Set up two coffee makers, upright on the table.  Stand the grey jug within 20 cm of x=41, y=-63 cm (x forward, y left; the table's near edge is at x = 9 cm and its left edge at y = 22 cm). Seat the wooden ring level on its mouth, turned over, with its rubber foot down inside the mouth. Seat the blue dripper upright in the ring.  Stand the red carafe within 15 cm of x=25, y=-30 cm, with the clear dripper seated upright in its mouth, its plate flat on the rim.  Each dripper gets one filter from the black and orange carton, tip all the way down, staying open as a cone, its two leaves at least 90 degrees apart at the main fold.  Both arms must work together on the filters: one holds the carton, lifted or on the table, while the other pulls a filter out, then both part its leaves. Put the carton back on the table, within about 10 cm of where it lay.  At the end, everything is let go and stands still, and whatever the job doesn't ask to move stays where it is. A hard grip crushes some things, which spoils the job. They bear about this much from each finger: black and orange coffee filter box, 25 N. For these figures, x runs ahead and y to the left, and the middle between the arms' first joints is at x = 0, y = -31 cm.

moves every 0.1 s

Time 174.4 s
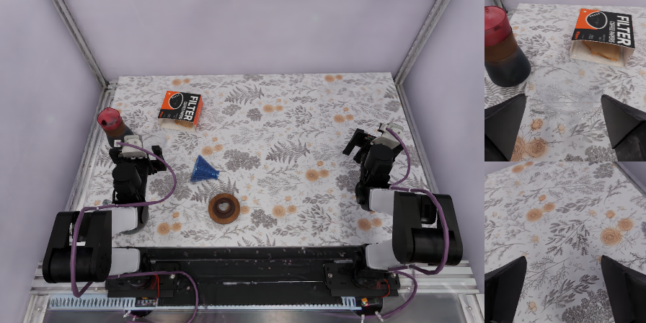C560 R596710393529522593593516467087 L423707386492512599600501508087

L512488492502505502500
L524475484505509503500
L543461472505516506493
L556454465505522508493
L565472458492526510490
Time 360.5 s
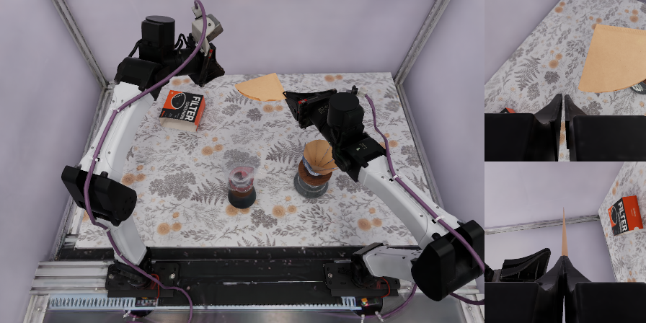C560 R528651393465518592505598483000 L488645407576538553556504417004

L535490478494517502500
L517496481495511501500
L505503484495506501500
L503502488497505501500
L503499491498504500500
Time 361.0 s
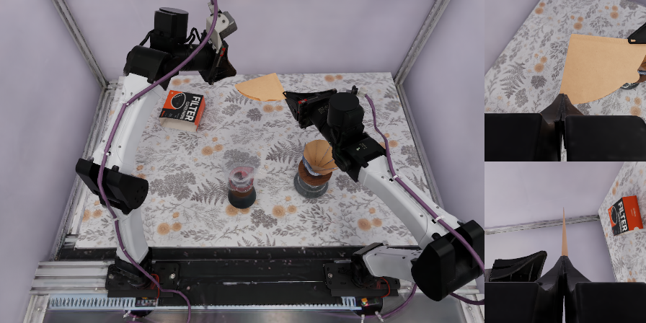C560 R528651393465518592505598483000 L496644403581542542546501411000

L504498491499504500500
L504497493500504499500
L504498496
L503498498
L502499499
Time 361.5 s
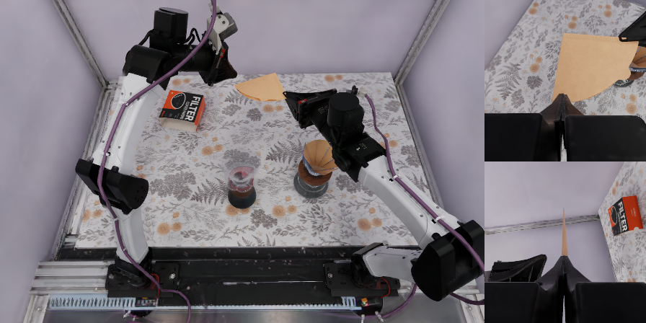C560 R528651393465518592505598483000 L496643401582541539543500410000

hold
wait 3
L506509504
L511517506500501501500
L515526508
L516527509
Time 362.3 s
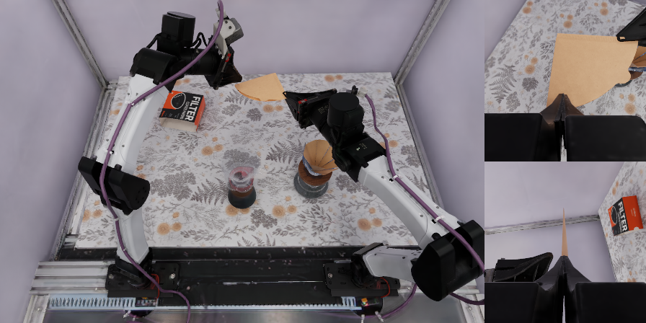C560 R528651393465518592505598483000 L500648401583543536540498408000

L511527509501500501500
L506521507
L504516505504498499500
L503514501504497499500
R499498500 L505508497505497499500
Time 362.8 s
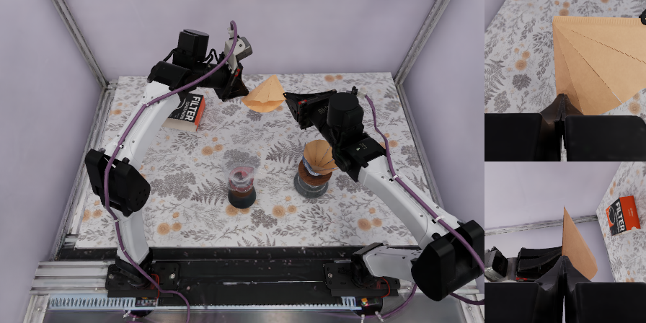C560 R528652393465519592506598481000 L504661403583546533539496408000

R499497500 L507500495506497498500
R499497500 L505493496506497498500
R500497500 L505493496505497497500
R500497500 L504493497504497497500
R500497500 L504494496503497498500
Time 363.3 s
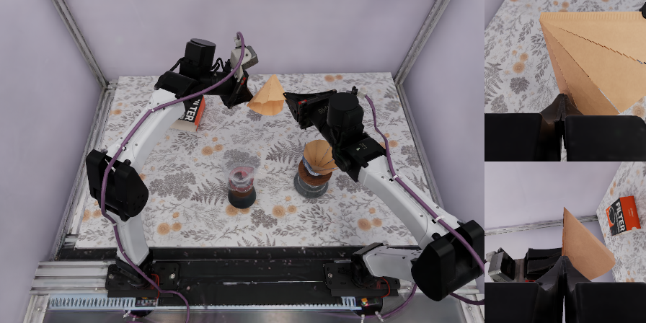C560 R528652393465519592506598482000 L507666402583545534538498408000

R499497500 L503493496503497498500
R499498500 L503493495503497498500
L504495495502497498500
L505495493501497498500
L506495493501497498500
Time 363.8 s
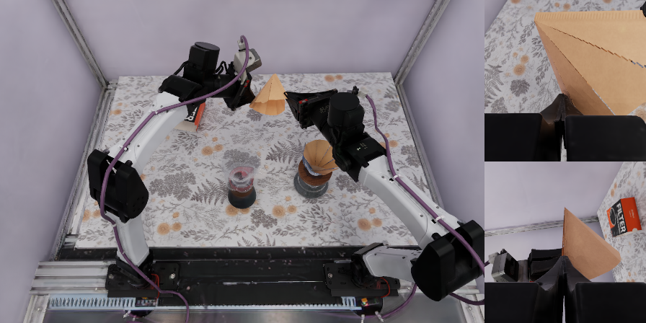C560 R528652393466519592506598482000 L509667402583544535539500408000

L504494492501498498500
L503493492
R498499499 L501492492
R499499500 L501492492
R499499500 L501492492
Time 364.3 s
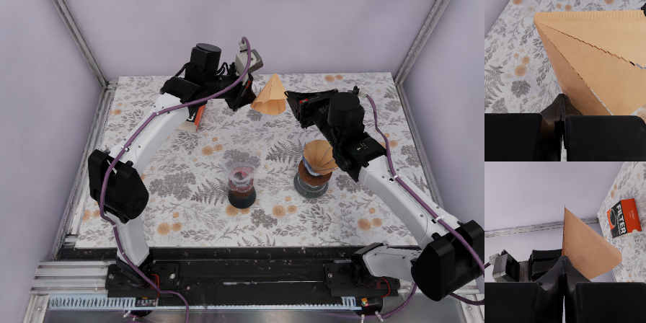C560 R529652393466519592505598482000 L510667402582543537540501408000

L501493492
L501493492
L502494493
L503496494
R500503500 L504497495
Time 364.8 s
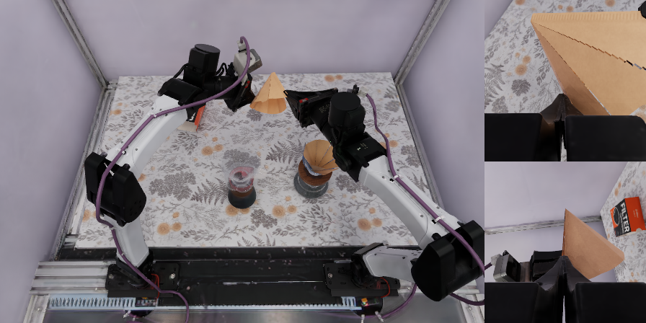C560 R528650393465517592505599484000 L509666401582543538542501409000

R500504500 L503498496
R500505500 L503498497
R501504500 L502498497
R500504500 L502498498
R500504500 L502498498
R500504500 L502498498
R500504500 L502498498
R500504500 L502499498
R500504500 L502499498
R500504500 L502499498
R500504500 L502499498
R500504500 L501499498
R500504500 L501499499
R500504500 L501499499
R500504500
R500503500
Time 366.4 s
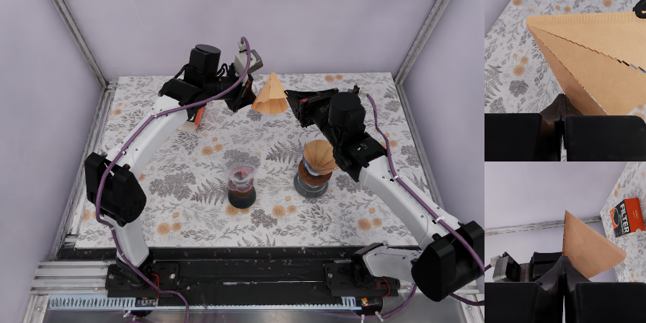C560 R528650393465517592505599484000 L510666400582543537541500409000

R499503500
R499503500
R499503500
R499502500
R499502500
R499502500 L488491496
L477483491
R496502495502496488500 L459477483501499499507
R493501490505492475500 L443474479502498498507
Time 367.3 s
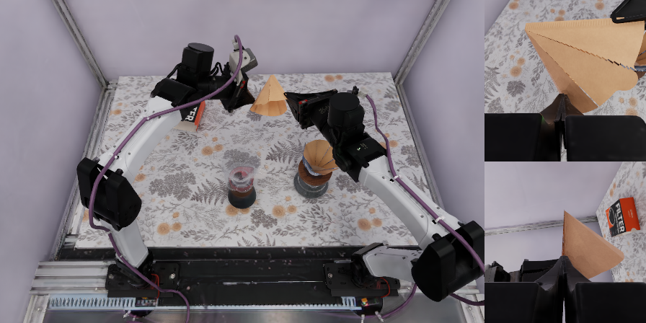C560 R528653392465520592510598482000 L507660394585539534537499407002

R491498484509487462500 L426489480503494498516
R490493480512483453500 L414507489503489498513
R491495479514481448500 L409525496502485498521
R492501478514480444500 L412526499503485497513
R494507478514480443500 L415521498506486496520
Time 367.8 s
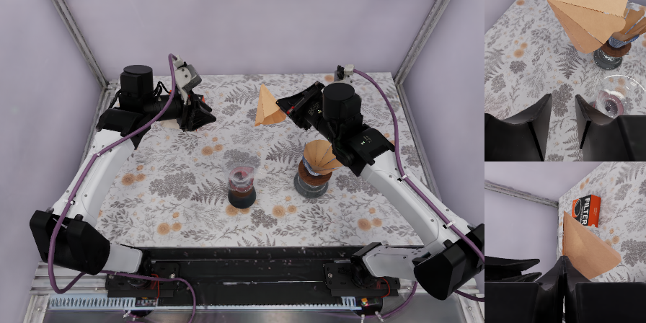C560 R521650384458529586559581502000 L478659381587530540543497410030

R496511480514480442500 L415516497507487496512
R499510481515479443500 L415515494507488496520
R501508482516478444500 L416517492506489495513
R502507483517476445500 L422520492504490496518
R502506483517475446500 L429522491502491496510
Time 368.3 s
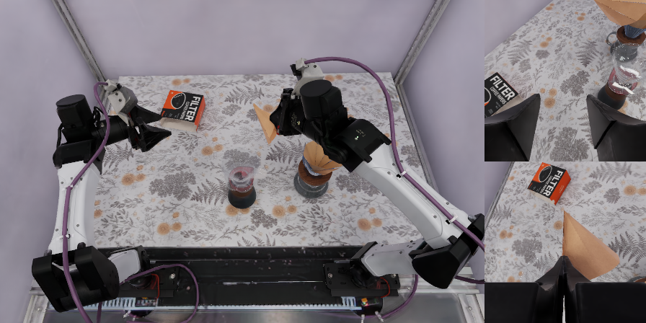C560 R516653374454543578589529537000 L448660375584515552553502415057

R502505483518474447500 L452520496500494498506
R503505484518473448500 L472520499496495499500
R503505484519471449500 L485522503494496500500
R503503485519469451500 L487522506492494500500
R502503485519468452500 L486523508491493501500
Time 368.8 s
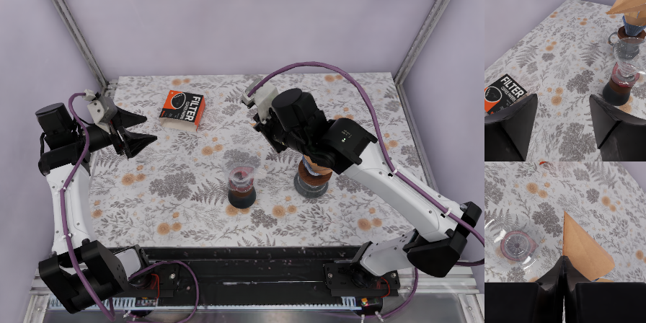C560 R513657365454557568566471569000 L442659372585510552551506414060

R501501486519466454500 L485523509491492501500
R500501486519465455500 L486521509491492501500
R499501486519464456500 L487517508493492501500
R499501486520463457500 L490511506495493502500
R498501486520461459500 L494506504498496502500
